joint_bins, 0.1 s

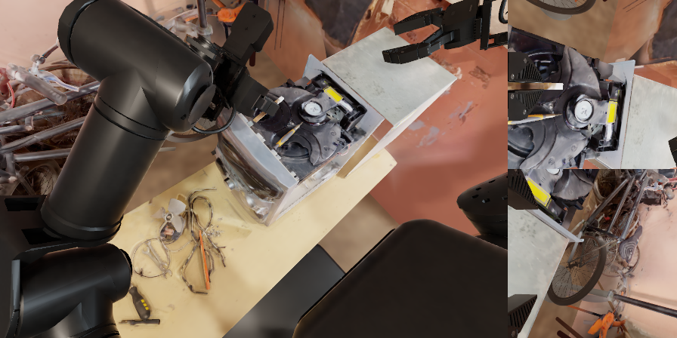R joints -22 -140 64 -113 -105 -16 40, 392 -535 385, 72 32 -62, 40 -91 0, 100. L joints -89 4 -57 -88 62 86 -20, 431 -193 377, 10 -58 -81, -99 -15 -1, 8. Camera 172 54 816, 33 -26 -91, -62 -78 0

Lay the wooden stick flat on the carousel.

128 128 128 128 128 128 128 237 135 130 124 126 124 123 131 0
